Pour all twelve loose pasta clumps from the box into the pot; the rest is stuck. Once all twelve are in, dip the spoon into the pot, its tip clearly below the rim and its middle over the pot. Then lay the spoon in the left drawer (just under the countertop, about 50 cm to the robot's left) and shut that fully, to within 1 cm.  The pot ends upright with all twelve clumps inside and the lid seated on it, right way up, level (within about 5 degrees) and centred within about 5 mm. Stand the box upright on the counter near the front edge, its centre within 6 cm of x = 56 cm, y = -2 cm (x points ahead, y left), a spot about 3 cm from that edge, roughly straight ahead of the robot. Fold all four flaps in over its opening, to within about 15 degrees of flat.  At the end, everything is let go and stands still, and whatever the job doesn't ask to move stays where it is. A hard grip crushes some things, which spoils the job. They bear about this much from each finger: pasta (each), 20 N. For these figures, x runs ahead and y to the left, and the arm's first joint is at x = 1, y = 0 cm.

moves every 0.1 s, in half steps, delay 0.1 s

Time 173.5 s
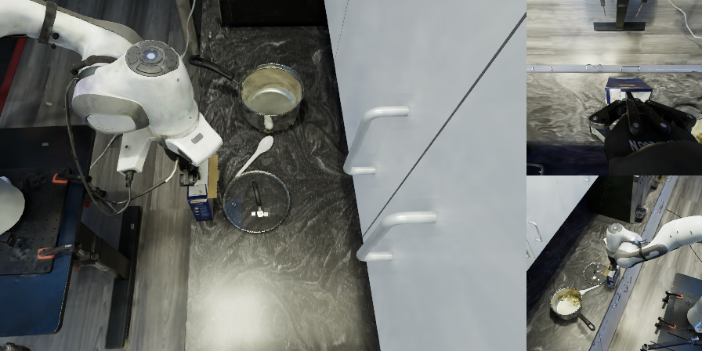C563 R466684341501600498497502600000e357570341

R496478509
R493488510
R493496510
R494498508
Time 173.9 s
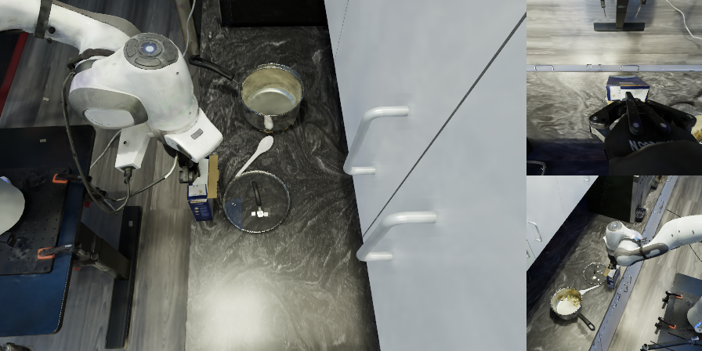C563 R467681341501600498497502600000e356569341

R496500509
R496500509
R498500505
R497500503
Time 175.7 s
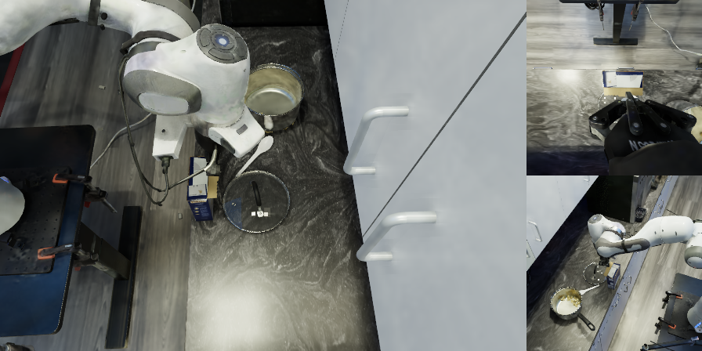C563 R476677344483599500497499600000e372577344

R559548491499502522500
R543554491499502517500
R528558491500502511500
R517558492499502506500
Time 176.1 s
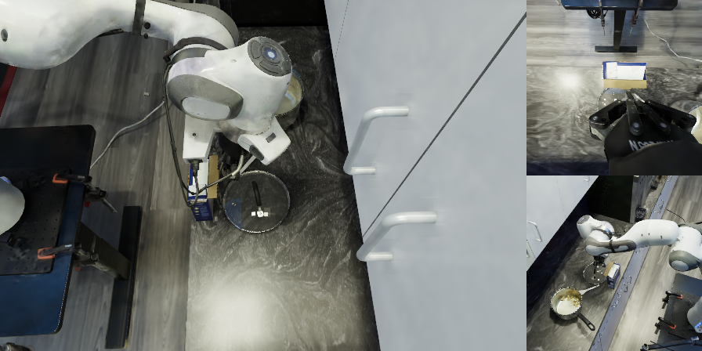C563 R483682344472596499496500600000e386588346

R508552492
R503548493
R503540493
R502536495
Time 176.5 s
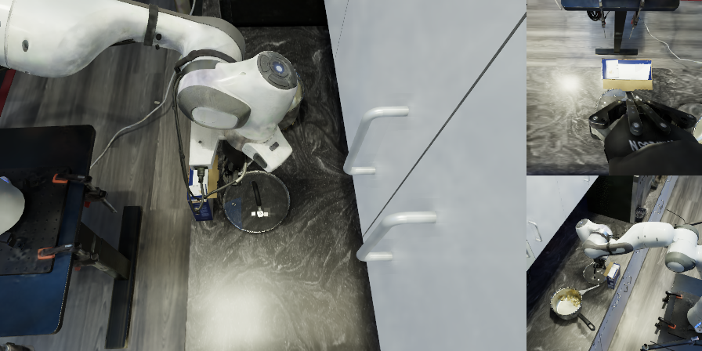C563 R482688344468595499496500600000e388591346

R507530494
R510526493
R513520495
R513518495
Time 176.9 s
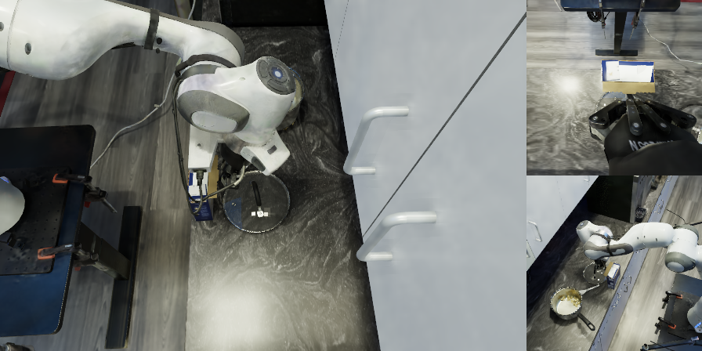C563 R481690344467594499496500600000e388591346

R513518495
R513518495
R511516496
R507512499
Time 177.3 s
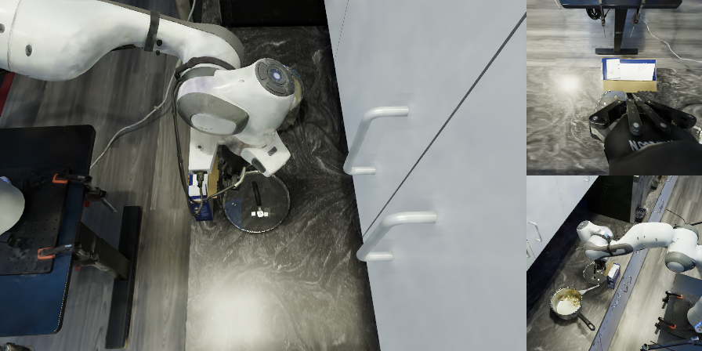C563 R481691343469595499496500600000e388591346

R504506500
R504504502
hold
hold
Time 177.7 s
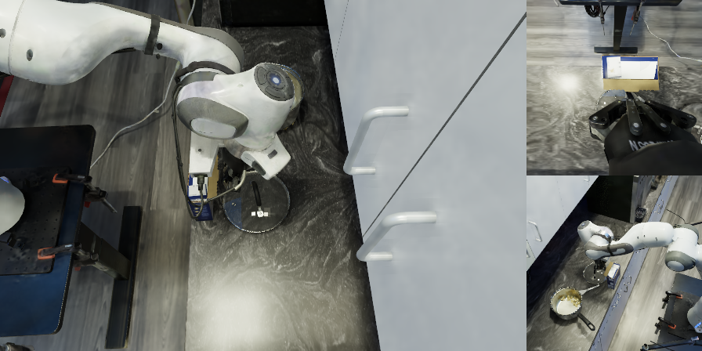C563 R482692343470595500497499600000e389591345

hold
hold
hold
hold
R499498497
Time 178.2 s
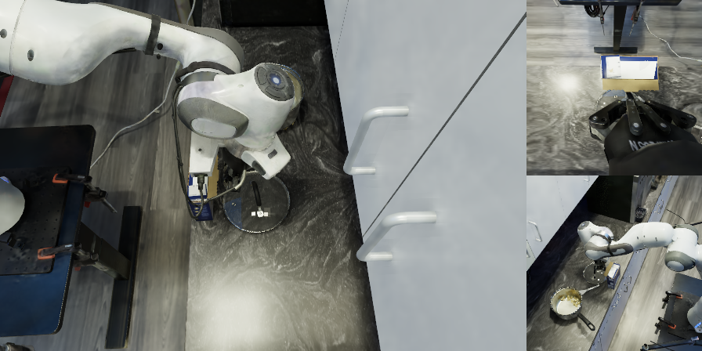C563 R482692343470595500497499600000e389591345

R495498498
R490496498
R486494496
R484490497
R482484496
R479478497
R477470497
R473464497
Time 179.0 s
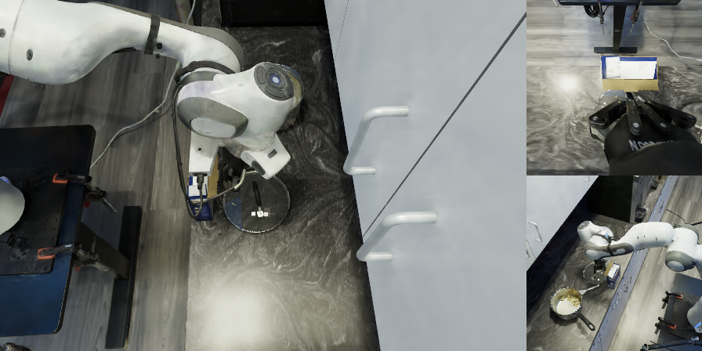C563 R482692343470595500498499600000e388590345

R469462497
R462460496
R460458496498498499500
R456460496498498495500
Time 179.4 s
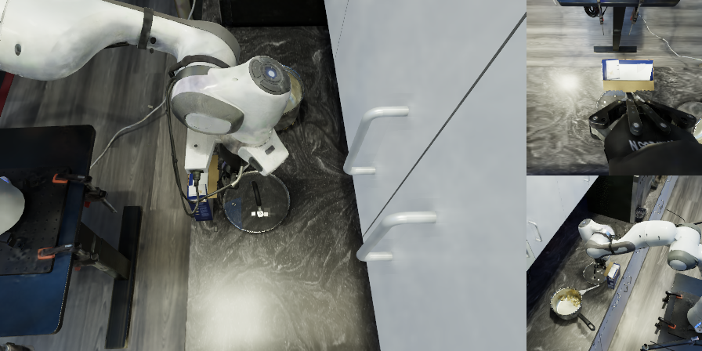C563 R481688343471596501498499600000e386588345

R456460496499498488500
R453468497498498479500
R451476498497498472500
R444488497498498471500
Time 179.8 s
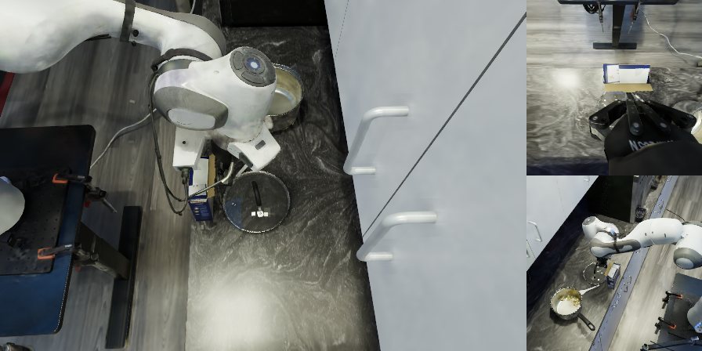C563 R480684343476597501498498600000e381584344

R439494499499498469500
R440502497497498472500
R442508498498498475500
R450508500497498481500
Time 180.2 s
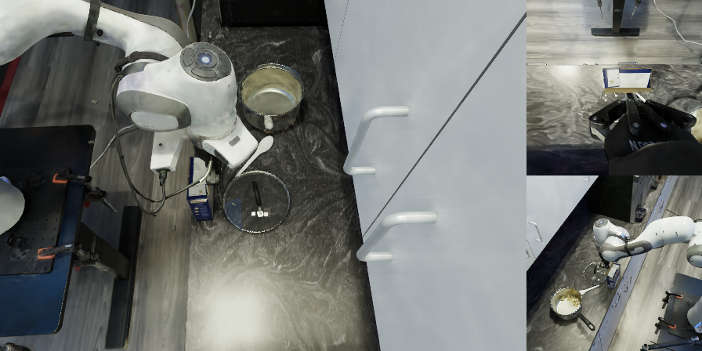C563 R477684343492600501498499600000e370576343

R457508498499498488500
R464504497499498493500
R470504498
R472500499
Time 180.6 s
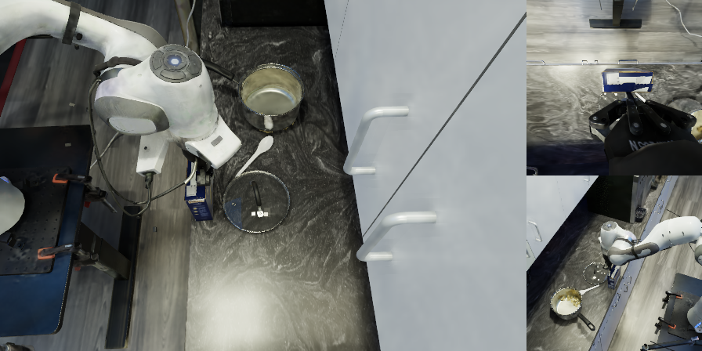C563 R474685343501600502498498600000e364573342

R475496498
R475482498
R475466498
R475468498
